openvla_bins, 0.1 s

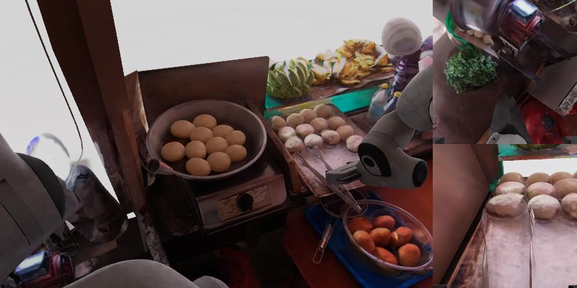R 399 79 1210, -42 1 91, 88 -26 41, 78. L -309 194 643, 1 74 67, 50 -59 64, 78. Camera 983, 0 -74 -67

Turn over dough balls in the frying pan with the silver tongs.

128 128 128 128 128 128 253 128 128 128 128 128 128 255
